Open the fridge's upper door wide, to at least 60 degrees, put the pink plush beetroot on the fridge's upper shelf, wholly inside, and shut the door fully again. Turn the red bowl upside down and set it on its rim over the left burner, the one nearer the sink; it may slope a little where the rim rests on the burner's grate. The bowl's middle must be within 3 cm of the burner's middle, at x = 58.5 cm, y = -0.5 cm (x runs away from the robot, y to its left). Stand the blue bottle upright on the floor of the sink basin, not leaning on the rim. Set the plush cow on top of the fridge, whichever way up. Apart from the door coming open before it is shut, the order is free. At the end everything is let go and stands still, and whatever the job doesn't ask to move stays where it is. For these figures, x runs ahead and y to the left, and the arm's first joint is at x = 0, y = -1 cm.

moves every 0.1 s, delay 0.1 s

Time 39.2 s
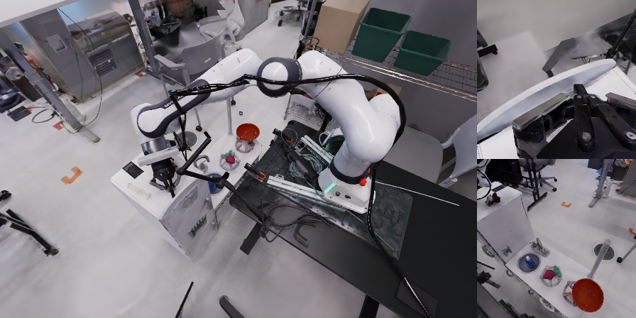C554 R431691343531567432409499458000e521600399

R531500468488512488500
R531500464488513489500
R527500462488515490500
R522499462489515491500
R517499462489516492500
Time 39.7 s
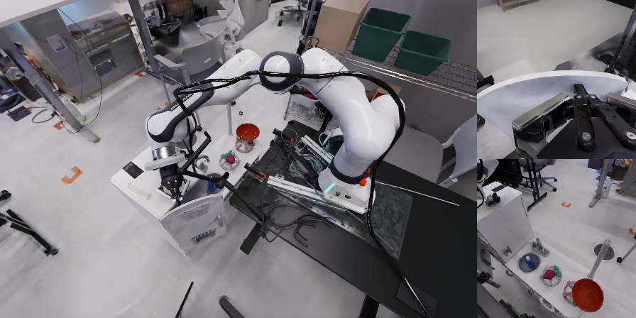C554 R439692332529551419405503469000e523600404

R513498461490516492500
R509497460491516491500
R506497462492515491500
R504497470494512492500
R500498474496511492500
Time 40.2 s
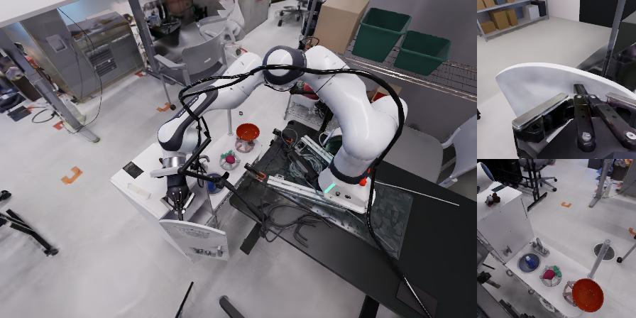C554 R441691319517538409401507485000e526599408

R497498479497511492500
R495499482497510492500
R495499484497509493500
R495499488498508494500
R495500489498507495500
